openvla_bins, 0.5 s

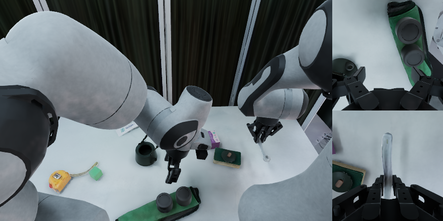R 372 111 864, 4 75 66, 100 -5 1, 15. L 7 201 738, -23 75 63, 4 65 -76, 80. Camera 781, -3 -73 -68

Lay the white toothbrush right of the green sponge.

148 160 143 128 127 128 0 110 100 148 128 164 143 241
